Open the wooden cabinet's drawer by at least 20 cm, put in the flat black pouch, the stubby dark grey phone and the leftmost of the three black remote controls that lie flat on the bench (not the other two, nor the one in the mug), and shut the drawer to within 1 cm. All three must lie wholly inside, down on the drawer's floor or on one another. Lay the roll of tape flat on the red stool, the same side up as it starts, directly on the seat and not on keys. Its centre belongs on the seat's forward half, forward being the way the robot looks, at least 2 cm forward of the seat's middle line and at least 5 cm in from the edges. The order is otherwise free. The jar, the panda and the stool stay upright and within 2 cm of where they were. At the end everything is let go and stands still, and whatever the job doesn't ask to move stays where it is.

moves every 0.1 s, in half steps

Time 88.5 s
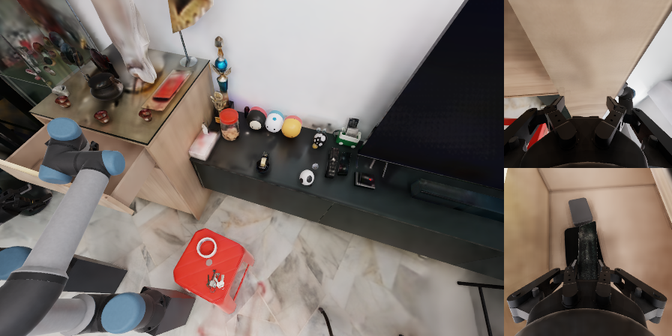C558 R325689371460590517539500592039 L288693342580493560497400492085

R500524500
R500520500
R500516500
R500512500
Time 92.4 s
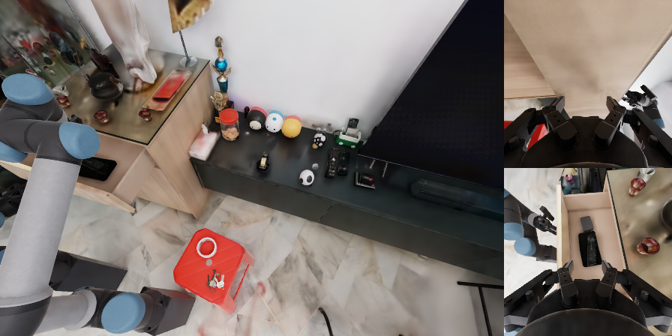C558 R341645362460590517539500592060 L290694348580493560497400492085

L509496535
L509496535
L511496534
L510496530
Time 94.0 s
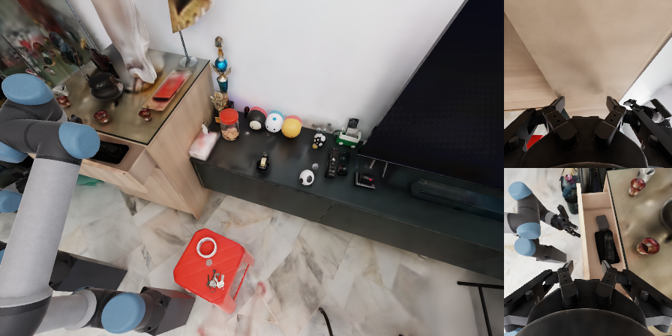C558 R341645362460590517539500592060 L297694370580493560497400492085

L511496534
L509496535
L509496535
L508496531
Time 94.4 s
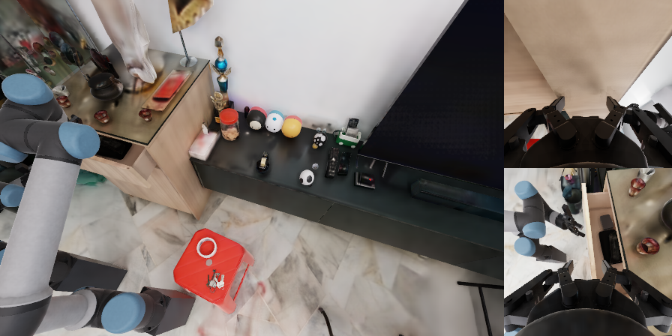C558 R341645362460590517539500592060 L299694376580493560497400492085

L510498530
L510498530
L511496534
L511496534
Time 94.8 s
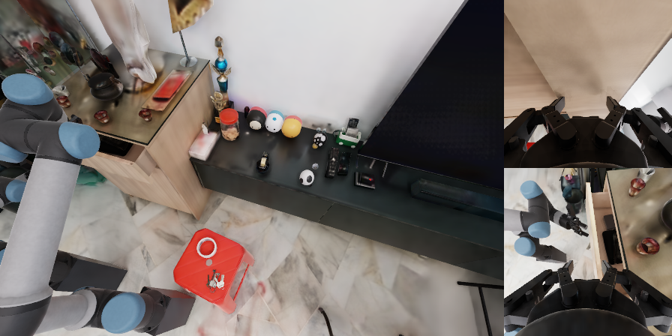C558 R341645362460590517539500592060 L301694381580493560497400492085

L511496534
L511496534
L511496534
L510496530
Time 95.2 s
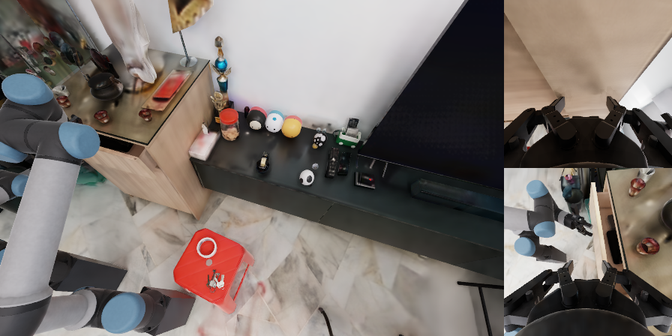C558 R341645362460590517539500592060 L302694387580493560497400492085

L510496530
L511496532
L511496534
L511496534
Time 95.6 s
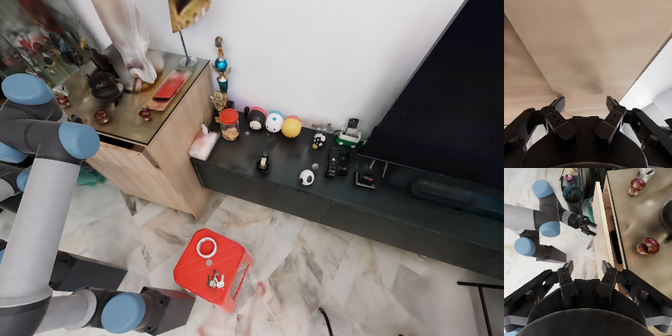C558 R341645362460590517539500592060 L304694392580493560497400492085

L511496534
L512496536
L511496534
L510496530
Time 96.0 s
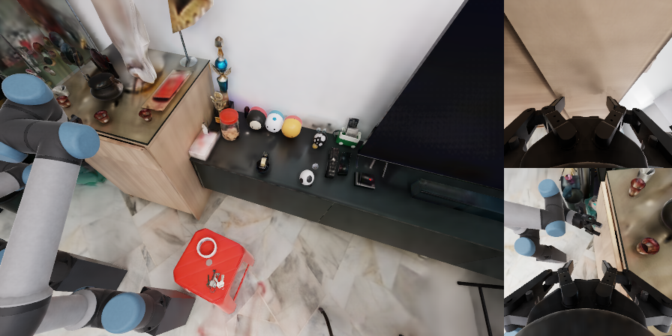C558 R341645362460590517539500592060 L306694398580493560497400492085

L509498527
L508498525
L507496521
L506496517
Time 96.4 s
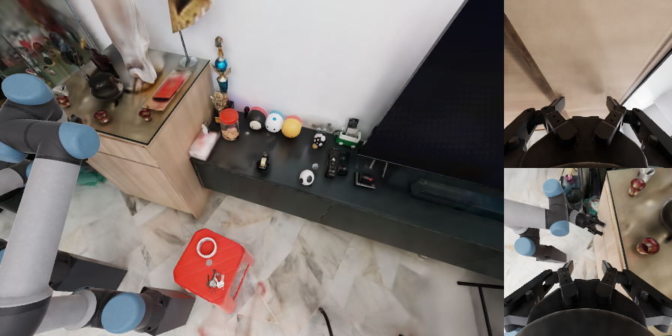C558 R341645362460590517539500592060 L307694401580493560497400492085

L504496511
L502498508
L501498504
L501498504
L498494494
L494492483
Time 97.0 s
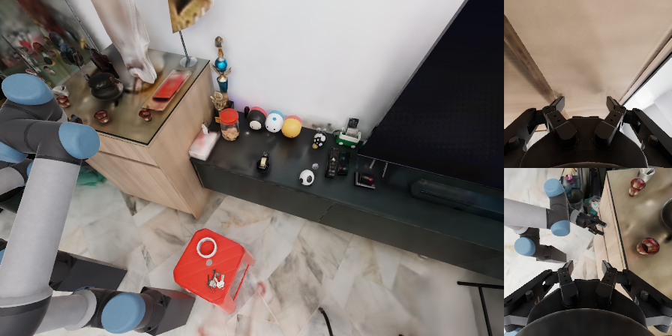C558 R341645362460590517539500592060 L307693402580493560497400492085

L488476464
L484464452
L481450441
L479448435
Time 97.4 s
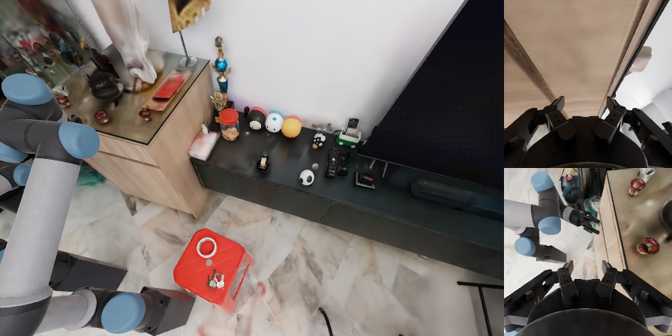C558 R341645362460590517539500592060 L305686393580492560497400492085

L484466457
L492488482
L497504499
hold
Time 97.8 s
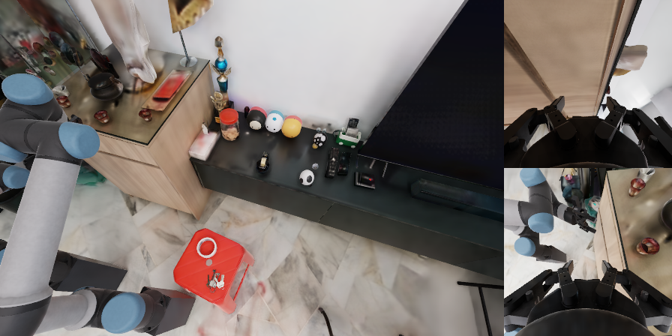C558 R341645362460590517539500592060 L303683390580492560497400491085

hold
hold
hold
hold
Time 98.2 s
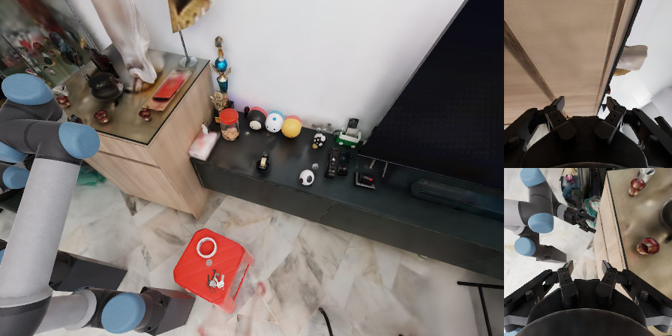C558 R341645362460590517539500592060 L303683389580493560497400492085

hold
hold
hold
hold
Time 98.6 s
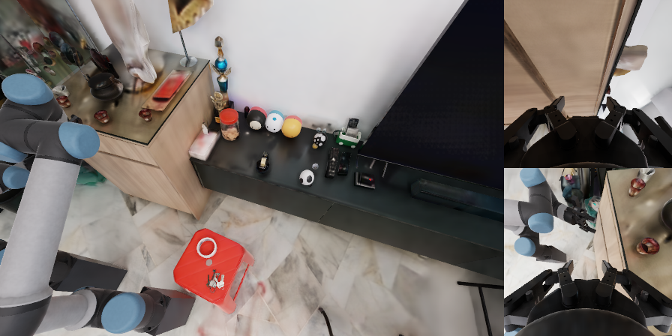C558 R341645362460590517539500592060 L303683389580493560497400492085

hold
hold
hold
hold
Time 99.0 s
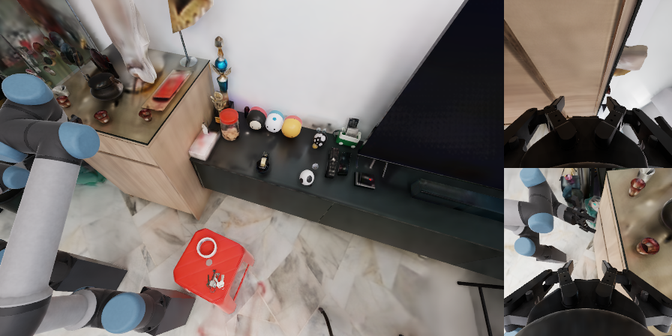C558 R341645362460590517539500592060 L303683389580493560497400492085

done
